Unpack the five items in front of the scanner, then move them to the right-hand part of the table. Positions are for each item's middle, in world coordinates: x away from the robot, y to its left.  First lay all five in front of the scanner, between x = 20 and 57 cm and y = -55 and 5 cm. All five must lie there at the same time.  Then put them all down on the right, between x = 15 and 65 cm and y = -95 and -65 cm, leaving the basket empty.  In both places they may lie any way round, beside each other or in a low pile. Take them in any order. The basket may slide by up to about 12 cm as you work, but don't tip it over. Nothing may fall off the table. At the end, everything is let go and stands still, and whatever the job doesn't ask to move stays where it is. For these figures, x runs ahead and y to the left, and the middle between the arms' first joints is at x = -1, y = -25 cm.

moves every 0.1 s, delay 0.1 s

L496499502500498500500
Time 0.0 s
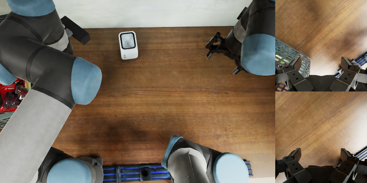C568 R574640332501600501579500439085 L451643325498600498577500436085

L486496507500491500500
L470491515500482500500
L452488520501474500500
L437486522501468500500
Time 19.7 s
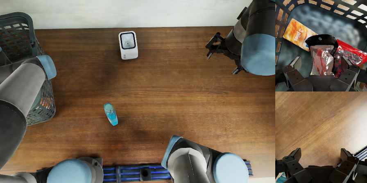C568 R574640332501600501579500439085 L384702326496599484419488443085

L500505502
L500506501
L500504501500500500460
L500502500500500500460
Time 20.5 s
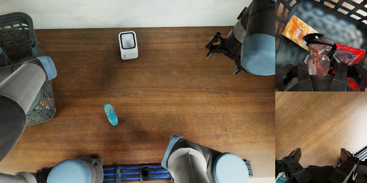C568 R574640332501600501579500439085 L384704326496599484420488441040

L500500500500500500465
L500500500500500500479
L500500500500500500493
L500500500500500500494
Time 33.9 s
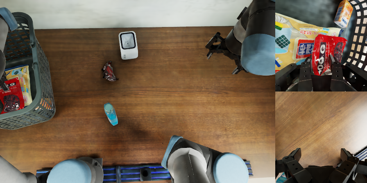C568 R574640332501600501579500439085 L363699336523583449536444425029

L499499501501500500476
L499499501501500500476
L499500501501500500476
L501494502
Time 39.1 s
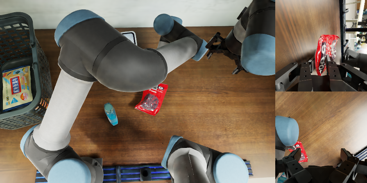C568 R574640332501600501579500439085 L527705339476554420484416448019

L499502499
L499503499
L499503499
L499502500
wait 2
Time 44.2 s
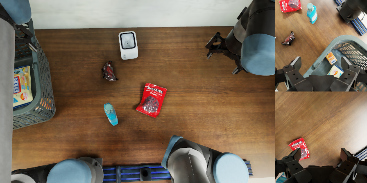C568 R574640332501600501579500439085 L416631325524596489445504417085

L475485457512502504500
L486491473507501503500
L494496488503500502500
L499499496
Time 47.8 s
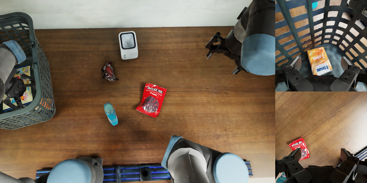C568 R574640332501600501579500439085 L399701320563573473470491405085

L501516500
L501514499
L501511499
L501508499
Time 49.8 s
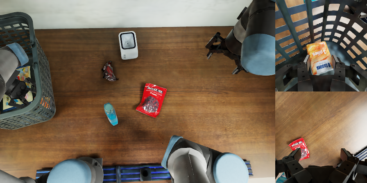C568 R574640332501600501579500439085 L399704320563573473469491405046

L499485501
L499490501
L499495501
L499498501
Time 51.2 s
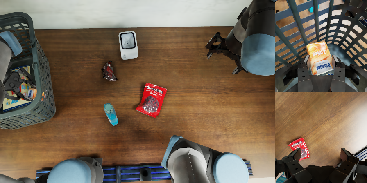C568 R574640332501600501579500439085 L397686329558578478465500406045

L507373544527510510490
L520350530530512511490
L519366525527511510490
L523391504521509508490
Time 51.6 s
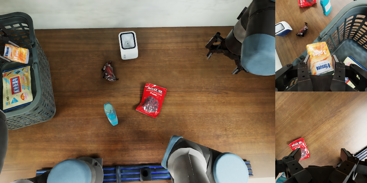C568 R574640332501600501579500439085 L400636344545589502451527417045

L518426497515507506490
L515437497512506505490
L505485499503502501490
hold
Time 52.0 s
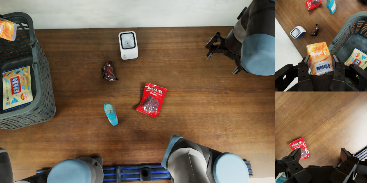C568 R574640332501600501579500439085 L405610344539591515443537427045

L501502501
L500502501
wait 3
L504506506499500499490
L514520519497499497490
L529542536495499494490
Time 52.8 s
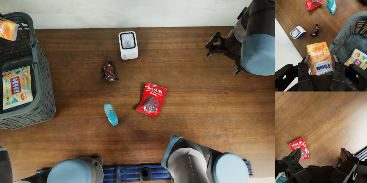C568 R574640332501600501579500439085 L406612345540591514443537426044

L548564550491498492490
L567583556488498491490
L586598553484497490490
L600608541482497490490
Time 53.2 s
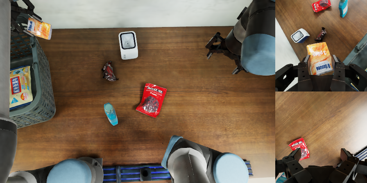C568 R574640332501600501579500439085 L425635363548587505448533421044

L568572521487498494490
L573573508486498495490
L583581496484498496490
L573572495485498496490
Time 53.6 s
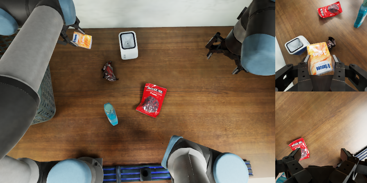C568 R574640332501600501579500439085 L454665371556583491453522415044

L568566483485499498490
L569567472484499499490
L587584456480499500490
L568566455483499500490
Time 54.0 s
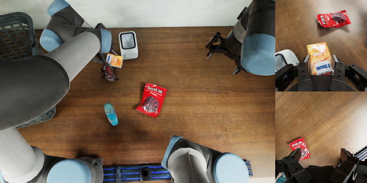C568 R574640332501600501579500439085 L482692364558577475455506411044

L549549460486499501490
L528530473491500501490
L512514487496500501490
L503504496
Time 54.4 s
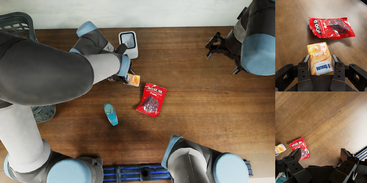C568 R574640332501600501579500439085 L499709352558573464456492411044

hold
hold
hold
L500506499
L500510499
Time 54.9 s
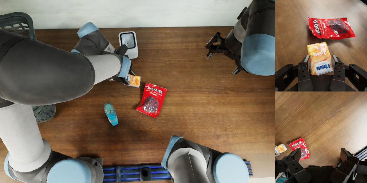C568 R574640332501600501579500439085 L499709351558573464456491411044

L500513499
L500512499
L500511499
L500507500
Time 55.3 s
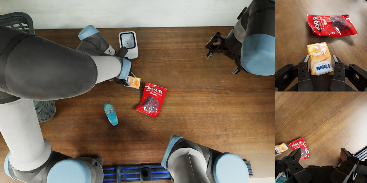C568 R574640332501600501579500439085 L499713351558573464456491411044

L500503500500500500540
L500501500500500500540
L500500500500500500540
L500500500500500500534
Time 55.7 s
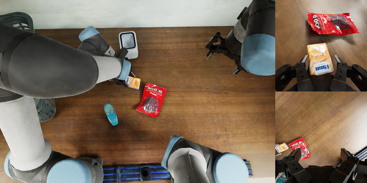C568 R574640332501600501579500439085 L499714351558573464456491411058

L500500500500500500521
L500499500500500500508
L500494500
L500488500
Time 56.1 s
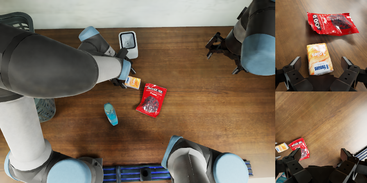C568 R574640332501600501579500439085 L499714351558573464456491411085

L500483501
L500481501
L500482501
L500487501
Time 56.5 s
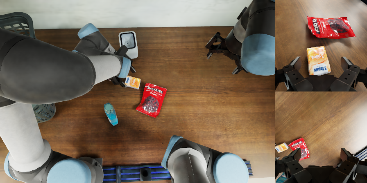C568 R574640332501600501579500439085 L499709351558573463456490411085

L500493502
L500497502
L501498502
L500498501
L500498501
hold
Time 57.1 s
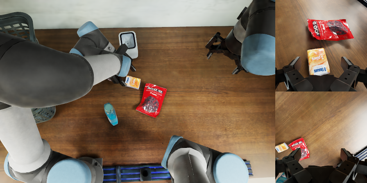C568 R574640332501600501579500439085 L499707351558573464456491411085

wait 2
L498498502500499501500
L492493506499496503500
L481487511497491507500
L470479515496486510500
L460472518494482513500
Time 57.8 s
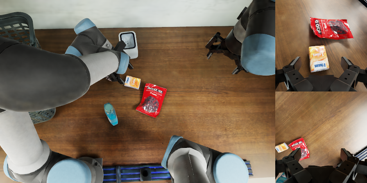C568 R574640332501600501579500439085 L495704353557575466462487408085

L450464518494478516500
L441458517493474518500
L433452513493470519500
L427447508492467519500
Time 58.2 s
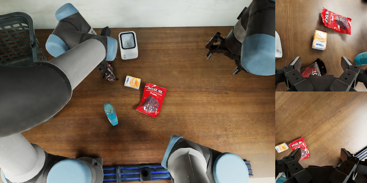C568 R574640332501600501579500439085 L476691359549583475494475404085

L422442501492465520500
L419439492492464520500
L419437484493463520500
L421437475494462519500
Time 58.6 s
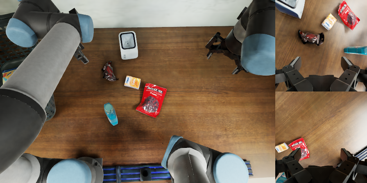C568 R574640332501600501579500439085 L448670359536592485542469414085

L425438468494463518500
L430441461495464517500
L437444458496466516500
L445450456497469514500
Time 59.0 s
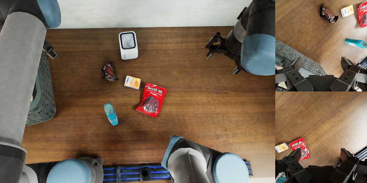C568 R574640332501600501579500439085 L422648347520598491581478446085

L454456458498473512500
L464465463498478510500
L475474472499484508500
L485484482499490504500
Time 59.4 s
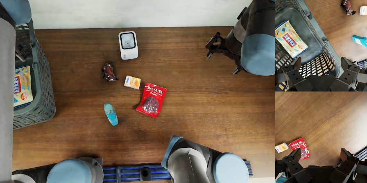C568 R574640332501600501579500439085 L406632332508599493596490475085

L493493492500496502500
L497498498
hold
hold
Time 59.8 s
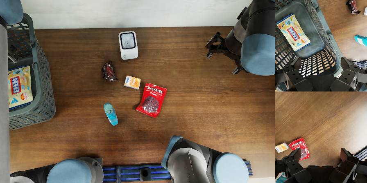C568 R574640332501600501579500439085 L403630329506600493598493481085

hold
L497508501498497500500
L489528503494490501500
L479554505487481503500
L470578503482473506500
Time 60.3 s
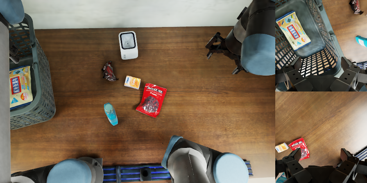C568 R574640332501600501579500439085 L401635330506599489599493489085

L467592496479469508500
L468597487478468509500
L472590481479471509500
L478574479482476509500
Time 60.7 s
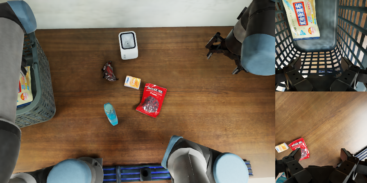C568 R574640332501600501579500439085 L390666328505594466596504526085

L487549483488485506500
L495523491494493503500
L499507497
L500502499
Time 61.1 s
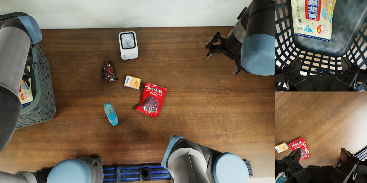C568 R574640332501600501579500439085 L385682323506589455589515542085

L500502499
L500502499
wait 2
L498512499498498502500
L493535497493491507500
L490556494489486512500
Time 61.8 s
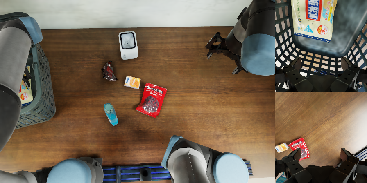C568 R574640332501600501579500439085 L385685323505588453588518543085

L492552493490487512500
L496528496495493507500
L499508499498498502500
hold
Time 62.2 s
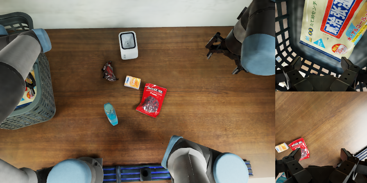C568 R574640332501600501579500439085 L382700321502583445579532552085

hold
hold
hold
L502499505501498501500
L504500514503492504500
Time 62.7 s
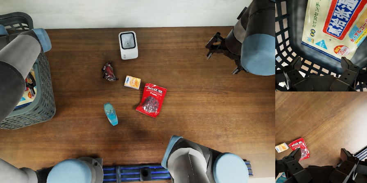C568 R574640332501600501579500439085 L382700321502583445579533552085

L508501526505485507500
L511502535506480510500
L513502538506478510500
L512501535505480508500
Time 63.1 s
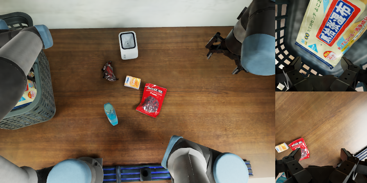C568 R574640332501600501579500439085 L385700330504586450565536567085

L508501524504486505500
L504500512502494502500
L501500504
hold
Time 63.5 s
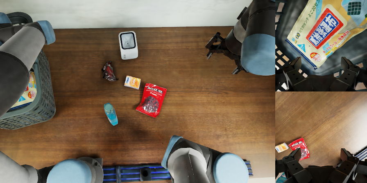C568 R574640332501600501579500439085 L387701338506589454551537578085

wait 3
L501506500
L501512500
L501517500
L501517500
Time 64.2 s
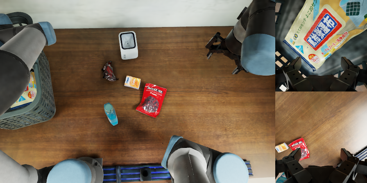C568 R574640332501600501579500439085 L388703338506589454551536578085

L501517500
L501511499
L495506497
L489501495
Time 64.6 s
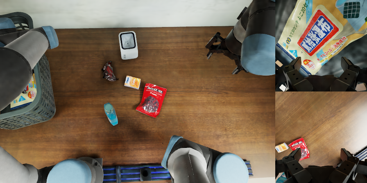C568 R574640332501600501579500439085 L388708338506589454551536578085

L484501494
L485500495
L485501495
L486500496
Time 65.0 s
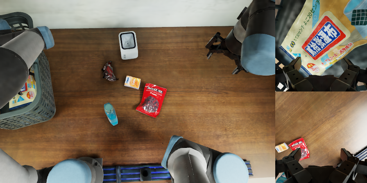C568 R574640332501600501579500439085 L383708337506589454551536578085

L486500496
L488500496
L488500496
L492500497
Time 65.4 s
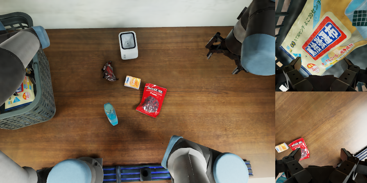C568 R574640332501600501579500439085 L379708336506589454551536578085

L497494499
L502489500
L504484501
L505484502
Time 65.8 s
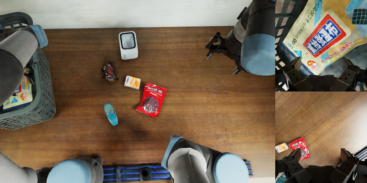C568 R574640332501600501579500439085 L378706335506589454551537578085

L506483502
L504488502
L502493501
L500497501
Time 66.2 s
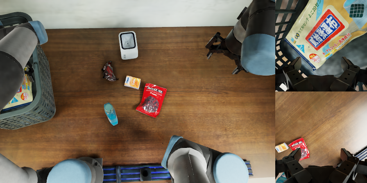C568 R574640332501600501579500439085 L380702335506589454551537578085

L500497501
L500497501
L500498500
hold
hold
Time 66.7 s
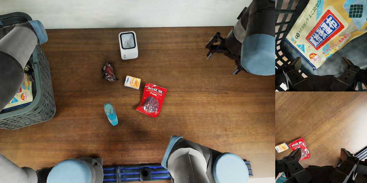C568 R574640332501600501579500439085 L380701336506589454551537578085

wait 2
L501499495499502499500
L504499484497509496500
L506498470495517492500
L508497461493523488500
L507496462493522488500
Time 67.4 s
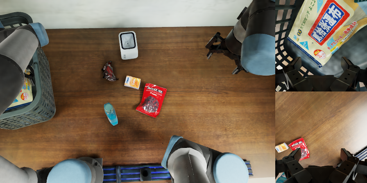C568 R574640332501600501579500439085 L382701329505586450563536569085

L506498472494516491500
L503499486497508496500
L501500496
hold
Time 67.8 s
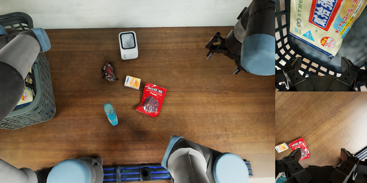C568 R574640332501600501579500439085 L383700320505583444577532555085

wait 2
L499507499
L499513499
L499517498
L500517498
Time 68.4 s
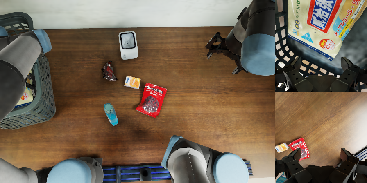C568 R574640332501600501579500439085 L383702320504583444578532554085

L500516498
L500512499
L499509499
L500508499
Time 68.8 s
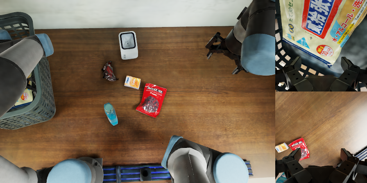C568 R574640332501600501579500439085 L383706320504583444578532554085

L500508499
L494505497
L488503495
L484501494
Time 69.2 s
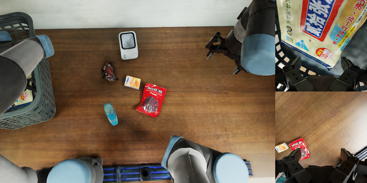C568 R574640332501600501579500439085 L382708320504583444578532554085

L484501495
L488501497
L491496498501502501500
L493491500502505503500
